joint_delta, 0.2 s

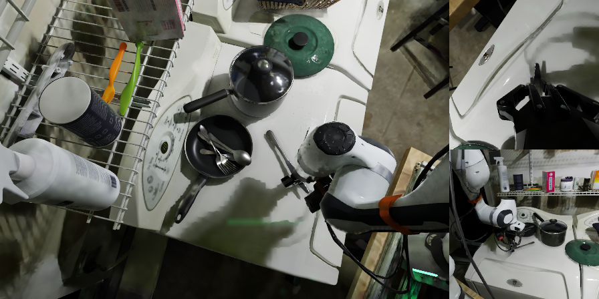R joints 1 8 -1 -152 0 156 35, 401 8 29, -7 4 -100, 54 84 -1, 18. Camera 522 235 843, 13 -23 -96, -87 -50 0

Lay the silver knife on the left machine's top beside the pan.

R503509502512508500512482
